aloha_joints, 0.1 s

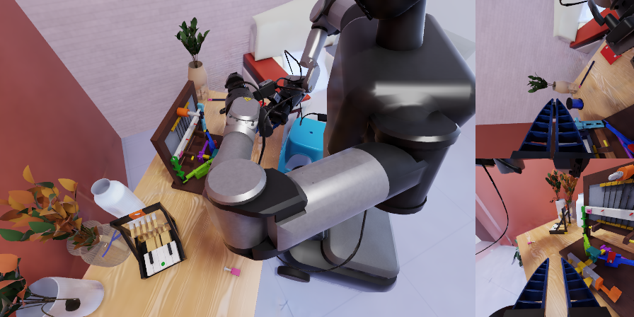R joints -31 -79 85 -124 119 30 79, 258 -62 217, 45 87 -21, 85 -49 -21, 21. L joints -84 57 -86 -121 -15 13 66, 360 -136 367, 26 -93 -27, -37 17 -92, 5. Camera 220 458 796, 13 -55 -83, -97 -22 -1
[-1.463, 1.002, -1.494, -2.113, -0.259, 0.223, 1.155, 0.04, -0.538, -1.386, 1.492, -2.171, 2.075, 0.521, 1.384, 0.20]

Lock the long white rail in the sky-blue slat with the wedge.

[-1.446, 0.988, -1.484, -2.124, -0.214, 0.283, 1.118, 0.00, -0.538, -1.386, 1.492, -2.171, 2.075, 0.521, 1.384, 0.21]
